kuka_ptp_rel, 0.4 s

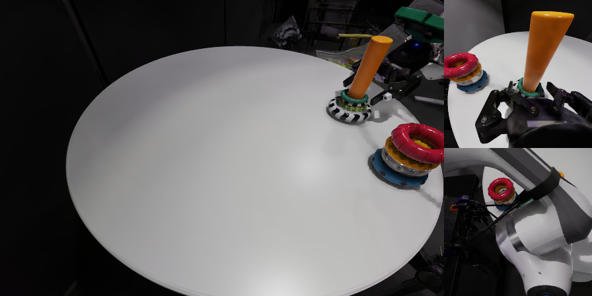R joints -9 38 -12 -108 66 101 33, 573 7 62, 6 86 -50, 100 -7 0, 88. Camera 282 515 359, 63 -28 -72, -42 -91 -1

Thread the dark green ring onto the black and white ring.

PTP_REL {A1 -0.61, A2 -0.66, A3 -0.50, A4 -0.23, A5 -0.83, A6 -0.92, A7 0.01}
GRIP(87.9)
